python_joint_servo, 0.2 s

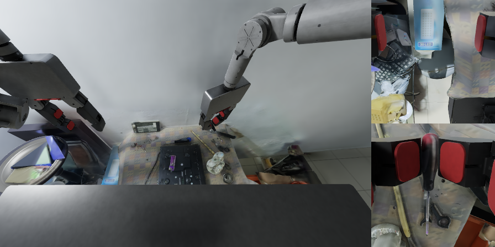R joints 25 93 130 58 -44 61 14, 552 -152 87, 16 1 -99, 45 -89 6, 3. L joints -166 -68 124 -99 -81 141 -69, 457 421 198, -1 -2 -100, 0 -100 2, 106. Torso joints 387. Base. Head 0 52. Camera 139 -1 638, 61 -1 -79, -1 -100 1
right.servo_j([0.439, 1.626, 2.277, 1.013, -0.762, 1.060, 0.241])
right.gripper.move(0.003)
left.servo_j([-2.890, -1.180, 2.164, -1.721, -1.418, 2.453, -1.196])
left.gripper.move(0.106)
torso.move(0.387)
base.move(0.000, 0.000, 0.000)
head.move(0.000, 0.906)

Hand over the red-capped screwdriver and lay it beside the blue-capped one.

right.servo_j([0.440, 1.626, 2.277, 1.016, -0.762, 1.060, 0.243])
right.gripper.move(0.000)
head.move(0.000, 0.905)
